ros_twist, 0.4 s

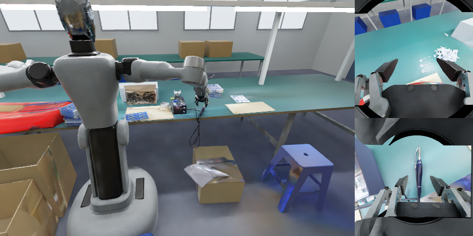R 242 -681 64, 51 -25 -83, -44 -90 0, 60. L 540 465 207, 75 -28 -59, -36 -93 -2, 98. Camera -927 -322 635, 86 -12 -49, -14 -99 0

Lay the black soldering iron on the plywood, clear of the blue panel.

right_twist: {linear: {x: 0.012, y: -0.015, z: -0.025}, angular: {x: 0.00, y: 0.01, z: 0.01}}
right_gripper: {position: 0.052}
left_twist: {linear: {x: 0.000, y: 0.000, z: 0.000}, angular: {x: 0.00, y: 0.00, z: 0.00}}
left_gripper: {position: 0.098}
